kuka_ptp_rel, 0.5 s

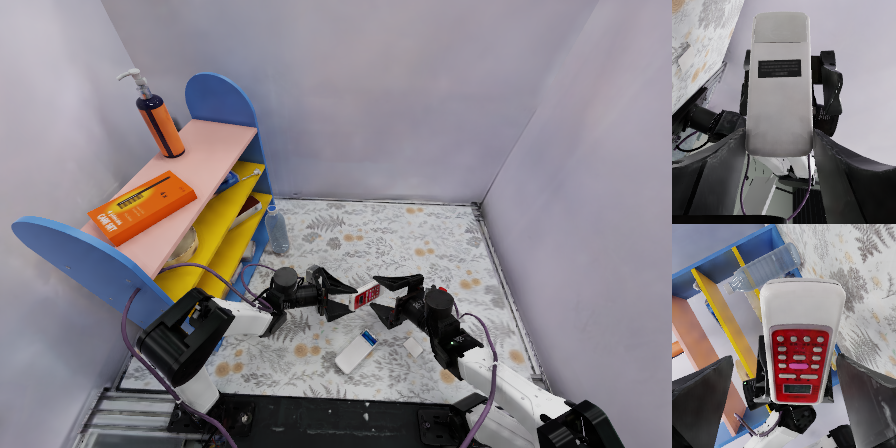R joints 24 64 20 22 -12 104, 285 -102 146, 75 55 -37, -46 4 -89, 83. L joints -33 100 35 53 42 -109, 260 -30 148, 25 -95 -17, 48 -3 88, 53. Camera -75 8 859, 64 1 -77, 4 -100 1

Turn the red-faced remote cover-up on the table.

R: PTP_REL {A1 -4.46, A2 -19.23, A3 -0.88, A4 -16.53, A5 -3.54, A6 -1.39}
R: GRIP(83.8)
L: PTP_REL {A1 0.69, A2 -4.95, A3 -0.09, A4 -11.02, A5 -1.63, A6 23.76}
L: GRIP(40.0)
